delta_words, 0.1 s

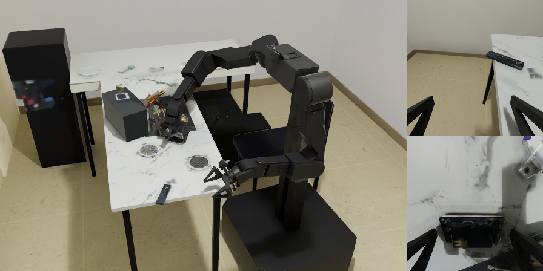R -141 1198 1725, 0 100 0, -93 0 36, 99. L 29 1138 1280, -88 35 -31, -34 -2 94, 99. Camera 1213, 0 56 83, 100 0 0

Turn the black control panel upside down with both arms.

R down 1 near 2 ccw 1 open 1 L right 1 down 1 near 2
